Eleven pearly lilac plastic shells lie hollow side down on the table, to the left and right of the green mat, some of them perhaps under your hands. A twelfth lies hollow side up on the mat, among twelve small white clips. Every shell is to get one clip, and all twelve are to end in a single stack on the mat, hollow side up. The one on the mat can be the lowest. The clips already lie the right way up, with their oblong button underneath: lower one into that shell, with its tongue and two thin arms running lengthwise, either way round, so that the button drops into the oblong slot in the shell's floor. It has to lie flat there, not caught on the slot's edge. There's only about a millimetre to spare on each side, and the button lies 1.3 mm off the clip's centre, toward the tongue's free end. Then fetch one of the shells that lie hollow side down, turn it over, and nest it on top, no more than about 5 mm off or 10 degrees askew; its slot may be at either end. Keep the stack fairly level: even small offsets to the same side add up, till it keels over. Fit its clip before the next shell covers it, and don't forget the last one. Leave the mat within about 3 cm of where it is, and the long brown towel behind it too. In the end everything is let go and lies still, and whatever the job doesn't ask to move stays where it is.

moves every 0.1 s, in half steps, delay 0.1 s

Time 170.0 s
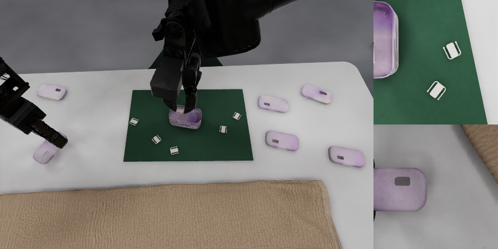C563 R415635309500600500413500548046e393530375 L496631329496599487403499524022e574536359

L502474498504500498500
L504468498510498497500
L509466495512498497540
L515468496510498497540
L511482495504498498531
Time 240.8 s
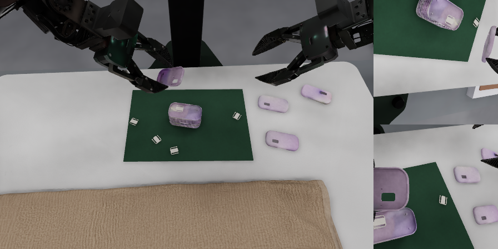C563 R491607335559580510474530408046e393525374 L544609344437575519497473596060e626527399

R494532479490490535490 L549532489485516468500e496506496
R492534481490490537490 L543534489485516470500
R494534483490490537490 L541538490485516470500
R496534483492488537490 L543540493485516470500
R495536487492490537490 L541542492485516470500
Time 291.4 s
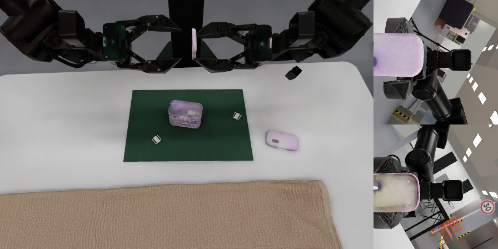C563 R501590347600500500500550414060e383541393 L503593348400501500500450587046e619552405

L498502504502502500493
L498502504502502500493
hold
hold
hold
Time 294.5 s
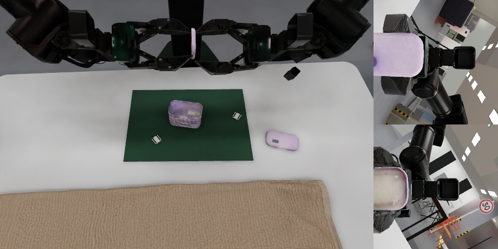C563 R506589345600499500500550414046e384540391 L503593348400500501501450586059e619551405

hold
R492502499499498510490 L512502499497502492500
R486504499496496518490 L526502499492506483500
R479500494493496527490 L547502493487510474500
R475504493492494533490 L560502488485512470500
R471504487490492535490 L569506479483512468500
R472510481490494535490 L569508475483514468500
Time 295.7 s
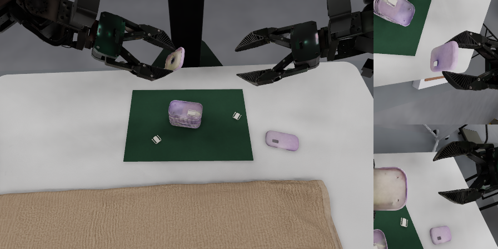C563 R494598340583556507483536408046e383526386 L532602340416551516500470595059e624538401

R490522477492492535490 L558522462485512468500
R492522477490492535490e533494457 L557526460485512468500
R491526475490494535490e537496454 L555528460485514468500
R496524477492494535490 L555530458487514468500
R494526477492492537490 L553530457487512468500
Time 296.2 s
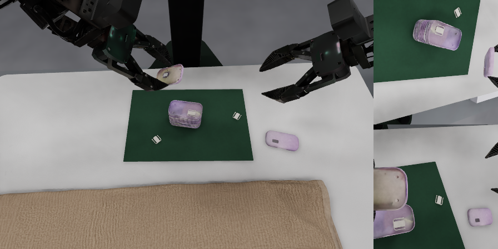C563 R491606335559580507479524405046e392522375 L547609331436575517505481598059e622536395

R496528479494492536490 L553532457485512468500e484508476
R496530481494492536490 L551534459485514468500e482510476
R496532483494492538490 L546536461487512468500
R496532485492492537490 L546538461487512468500
R497534488492494537490e583502457 L544540460487514468500
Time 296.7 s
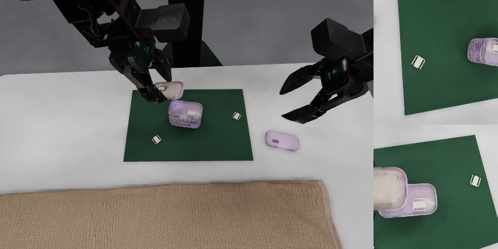C563 R489613330529595504480510403046e408519362 L560619320463592512512492599059e618537389

R497536490494494536490 L544542460487514468500
R504520496498496520490 L524524478494508481500
R500520498498496518490 L520524482496506483500
R494524495497496524490 L527530477492508479500
R500524498497496524490e568486481 L524532480492510481500
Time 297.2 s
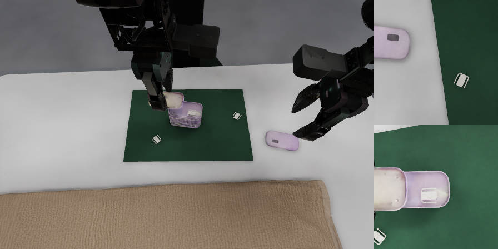C563 R488620328506600501483502402046e423519355 L568627313484598506519497598059e614538384

R500514498499498514490e543478489 L515518490495506489500
R495506493497500506490 L511516491497504492500
R494502495 L509520491495504489500
L507522493495504489500
Re504478498 L506518497497504492500
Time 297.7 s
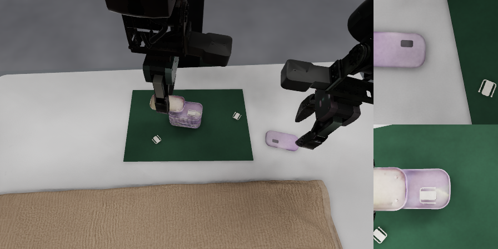C563 R488621328500600500483500401046e431517353 L571632310494600502523499597059e611539382

Re504474498 L504516496499504492500
R495500493 L506516497499502492500
R500500500 L506514497497502494500
L509514495497502494500
L504510498
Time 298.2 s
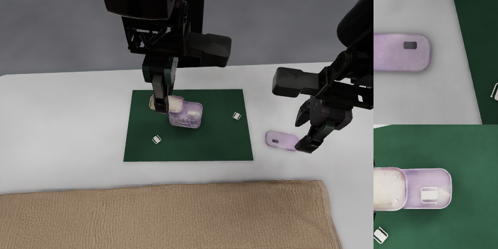C563 R488622328500600500483500401046e432515353 L572635309500600500525500597059e610540381

L500506502
hold
L502502502
hold
hold
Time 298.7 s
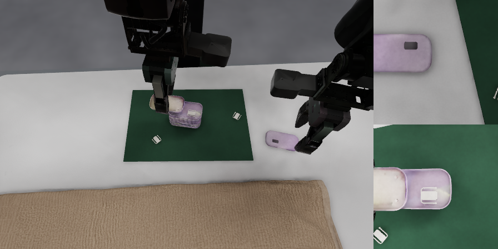C563 R488622328500600500483500401046e433515352 L572635309500600500526500597059e609540380

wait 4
R521502496
R537506494
R543506497
R532506497
R526504497
R520504498
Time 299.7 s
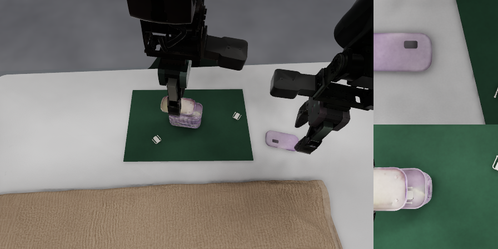C563 R497623327500600500483500401046e440516352 L572635309500600500526500597059e609540380

R518502498
R514502498
R512502497
R506508499
R502512500
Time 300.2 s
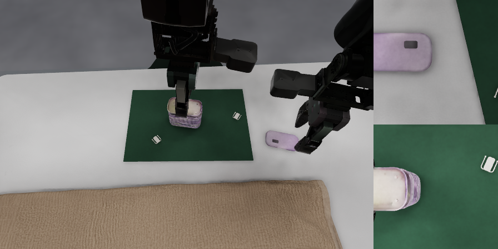C563 R500623326500600500483500401046e443517351 L572635309500600500526500597059e609540380

R500510500
R500506500
hold
hold
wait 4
R500500500500500500514
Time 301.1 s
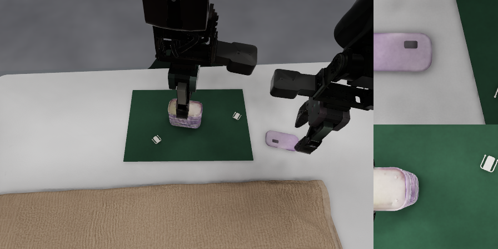C563 R500625326500600500483500401046e444518351 L572635309500600500526500597059e609540380

R500500500500500500514
R500500500500500500511
R500500500500500500505
hold
hold
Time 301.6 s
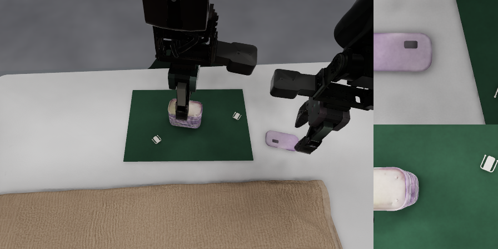C563 R500625326500600500483500401058e443517351 L572635309500600500526500597059e609541380

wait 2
R500490500 L490502499
R500480500 L482504500
R498472498500492498500 L482504500
R496470498500482496500 L490502501
R481468486498472496470
R468466478500466496470
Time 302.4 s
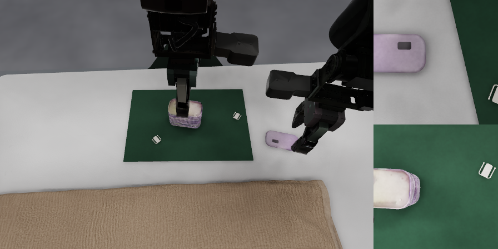C563 R499619325503600501495501400053e440512352 L570636309501600500525500597059e608541380

R451478469500466496476
R444492462500466496490
R440510463500466496500
R441518466500466496500e449504511
R445530472502466496500e455518509
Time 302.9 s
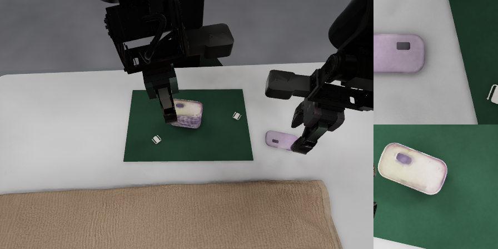C563 R487618315508600503531501405029e429506354 L570636309500600500526500597059e608541380

R451538473503468494500
R467528484502482498500
R473528487502486498500
R483530486502480496500
R473536485502482498500
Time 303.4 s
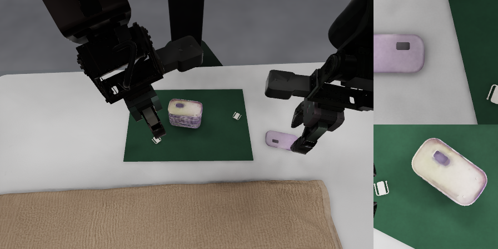C563 R481625311510599506548501413029e424509355 L570636309500600500526500597059e608541380

R483522492500490498500
R490518497500492498500
R494518495500490498500
R492522497500490500500
R494518497500492498500
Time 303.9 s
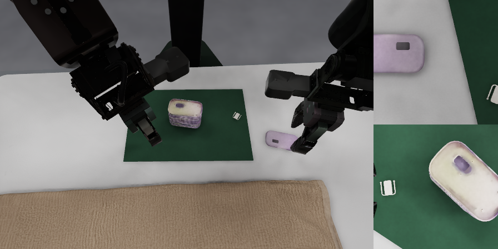C563 R478630309510599507557500418029e423514355 L570636309500600500526500597059e608541380

R496516498502492498500
R494516495500492500500
R494516497500492500500
R498512500
R496506498
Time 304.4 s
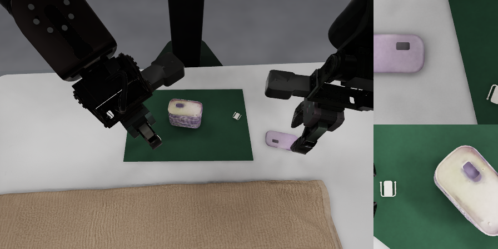C563 R477634309511599509562500422029e424516354 L570636309500600500526500597059e608541380

hold
hold
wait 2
R507508507500498500500 L500508498
R513512511 L500514498
R515514514 L502518500500498500500
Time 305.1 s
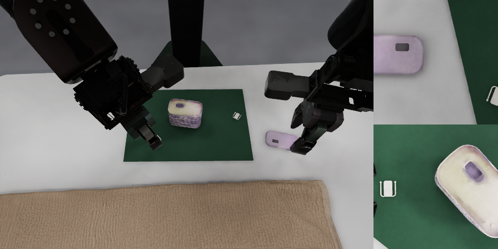C563 R478635309511599509563500422029e425517354 L570637308500600500526500597059e608541379

R513512511 L502514500
R509508509 L502510500
R506510505 L502510500
R502514502 L502514500
R502514500 L502514502
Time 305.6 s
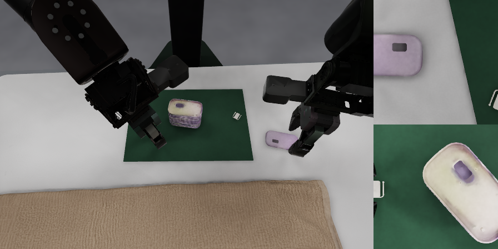C563 R480638311511599509563500422029e426519354 L570640308500600500525500597059e607543379

R500510500 L502510502
R502506500 L502508500
L500504500
hold
R500500498500498498485 L502500500500498500480
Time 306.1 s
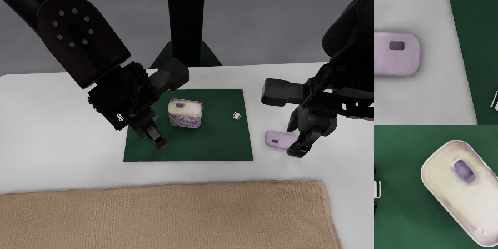C563 R480639311511599509563500422029e427520354 L570642309500600500525500597059e606543379

R500500498500498498485 L502500500500498500480
R498500500500500500488 L500500500500500500484
R498500500500500500495 L500500500500500500493
R500500502500500500495 L500500500500500500493
R500500500500500500495 L500500500500500500493
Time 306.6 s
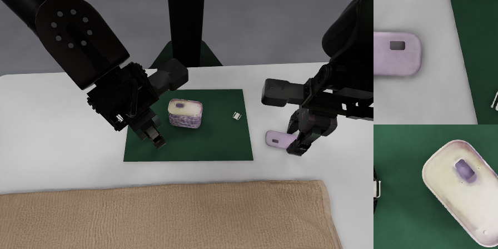C563 R480639311511599509563500423019e426519354 L570642309500600500524500597047e607543379

R500500500500500500505
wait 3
R500488500500492500500 L500470500
R500474500500482500500 L500440500
R502456500498474500500 L501450492
R506446503498468500500 L501478490
R513438509500464500500
R517436512500466500500
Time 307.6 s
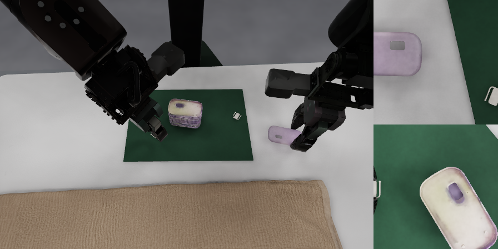C563 R481629313508599512580500440019e426514354 L570635309500600500525500597047e608541380

R528442519498466500500
R537448526498464500500e502480500
R528470519500478498500e500494500
R532482520500482496500
R529490525500480500500
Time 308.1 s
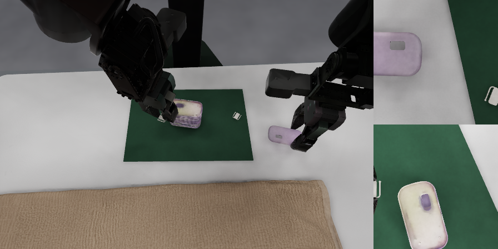C563 R486619317506599513592500461019e427509354 L570635309500600500524500597047e608541380

R533488528500478500500
R522492518500486500500
R517500512500490500500
R517504512500488500500e504514498
R517506514500488500500e502518498
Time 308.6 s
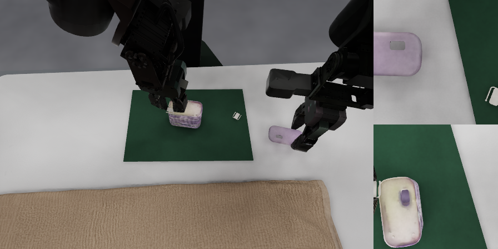C563 R491619322503599514597501474019e430509353 L570635309500600500524500597047e608541380

R517506512500492498500
R515506510500492498500
R515506512500490498500
R513504509500492500500
R512504505500494500500
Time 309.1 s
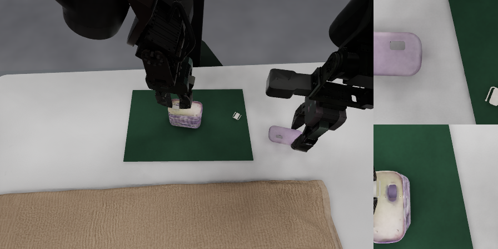C563 R494620325503599514598500481019e431511353 L570635309500600500524500597047e608541380

R508502503
Re494510501
Re494508501
hold
hold
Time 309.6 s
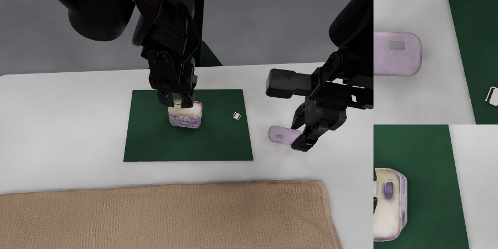C563 R495621325502599514599500483019e431512353 L570635309500600500524500597047e608541380

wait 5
R503502510
R504506517
R504506519
R501506514
R499504510
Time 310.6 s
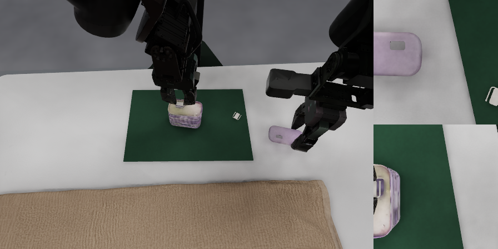C563 R496621328503599514599500483019e431513353 L570635309500600500524500597047e608541380

R498508504e492514501
R496512500e492520501
R498514502
R498506498
R498502496
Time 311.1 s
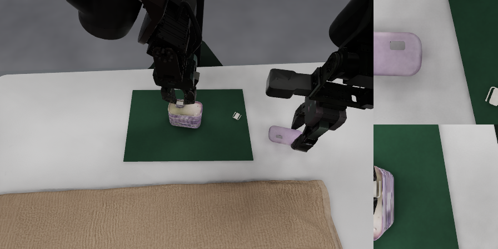C563 R496624330502599515599500483019e430515353 L570635309500600500524500597047e608541380

R498500496
R498500496
R498500496
R498500496
hold
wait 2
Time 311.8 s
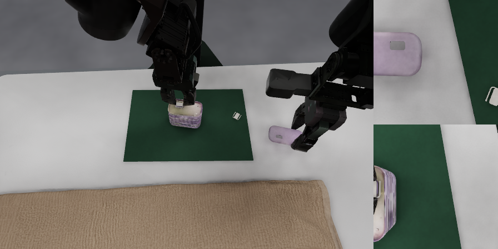C563 R496624329502599514599500483019e430515353 L570635309500600500524500597047e608541380

hold
R500500500500500500514
hold
hold
R500500500500500500494
R500500500500500500491
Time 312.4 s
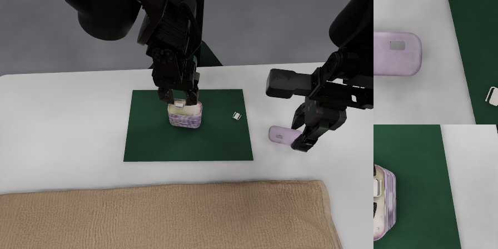C563 R496623329503599514599500483030e430515353 L570635309500600500524500597047e608541380

R498502500500500500492
R498502500
R500500502
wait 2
R500492500
R500484500
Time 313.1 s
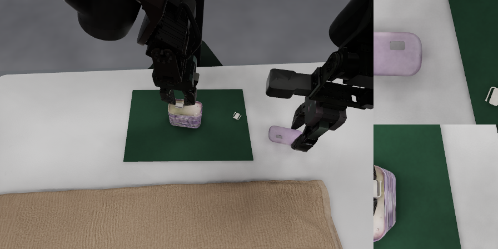C563 R496623329502599514599500483022e429514353 L570635309500600500524500597046e608541380

R504474498494500501500
R506466499490500501500
R512464499488500501540
R514466498486500502540
R512478501492498501531
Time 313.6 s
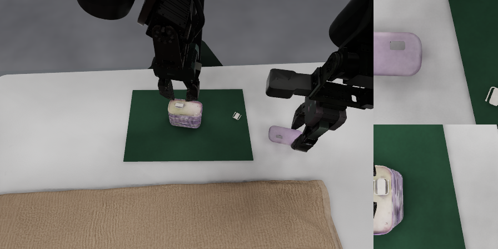C563 R497616328501600506598500482048e428510354 L570635309500600500524500597046e608541380

R508490503498498500513e496504502
Re496510502
R504500502
hold
hold
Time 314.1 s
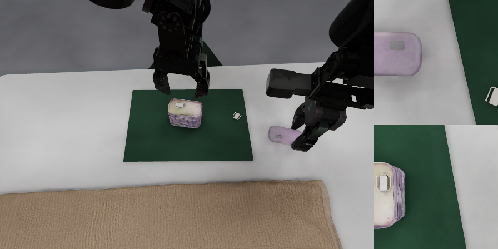C563 R498615328501600505598500482061e426510354 L570635309500600500524500597046e610540381

R502494500503504492500 L498488502501500508490
R502488500508510485500 L494474503500500516490
R500482502514516477500 L487460507497502526490
R500478504517518472500 L474454513496504534490
R496474502517520470500 L465452522498502534490
R496472504517520470500 L459454528498502534490
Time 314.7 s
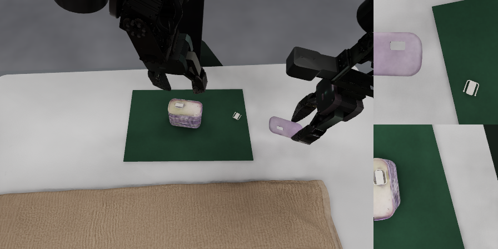C563 R498611330522596515594483469061e416512357 L565625311477597500524506597046e616537387

R495472506515520469500 L450458533496504534490
R493472507517518470500 L454462535498502534490
R491474513517518470500 L450466539498502534490
R491476511517520470500 L450468537498502534490
R488478515517520470500 L448470539498504534490
